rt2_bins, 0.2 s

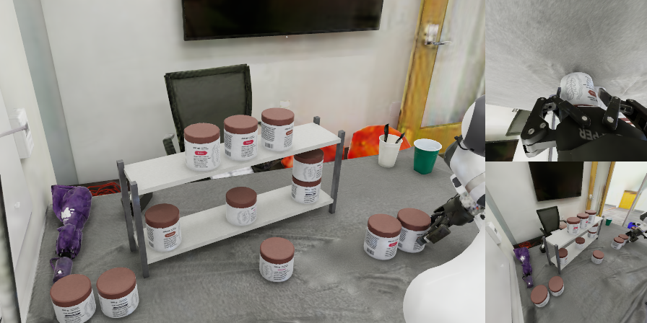R 559 -369 47, 41 40 -82, -70 72 0, 88. Camera -259 433 843, 84 -26 -48, -29 -96 0

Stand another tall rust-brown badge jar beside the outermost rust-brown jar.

0 120 120 150 128 128 128 0
